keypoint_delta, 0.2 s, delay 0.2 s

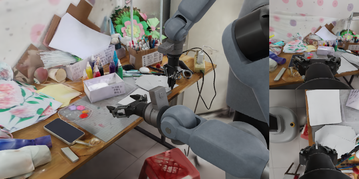R 174 716 1146, 0 100 -1, -71 1 71, 9. L -58 579 836, -61 27 74, 77 0 64, 103. Camera 727, 0 54 84, 100 0 0

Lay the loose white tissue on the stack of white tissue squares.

R500500501494500507507500494
